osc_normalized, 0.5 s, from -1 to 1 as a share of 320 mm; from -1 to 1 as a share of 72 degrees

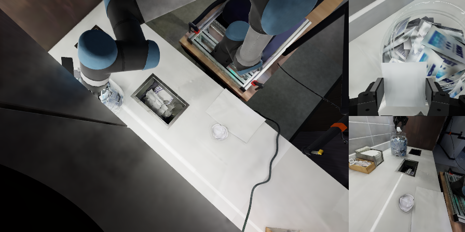R 690 -186 301, 40 -28 -87, -57 -82 0, 48. Camera 587 142 856, -8 -9 -99, -71 70 0

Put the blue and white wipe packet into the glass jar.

[0.105, -0.181, -0.006, 0.000, 0.000, 0.000, 0.81]
